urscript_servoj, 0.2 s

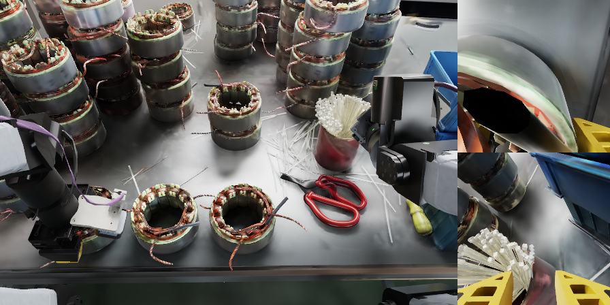R joints 5 61 28 0 23 46, 323 -269 141, 80 -33 -50, -57 -68 -46, 27. L joints 13 74 36 -49 0 104, 181 271 28, 4 0 -100, -100 1 -4, 57. Camera -93 -2 539, 67 1 -74, -1 -100 -2
servoj([0.0790, 1.0665, 0.4808, 0.0079, 0.3996, 0.8085]) # right
rq_move(181) # right
servoj([0.2347, 1.2888, 0.6209, -0.8636, 0.0059, 1.8127]) # left
rq_move(98) # left

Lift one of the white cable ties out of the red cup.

servoj([0.0369, 1.1488, 0.4727, 0.1313, 0.3330, 0.7722]) # right
rq_move(185) # right
servoj([0.2365, 1.2419, 0.6891, -1.0332, -0.0064, 1.8154]) # left
rq_move(97) # left
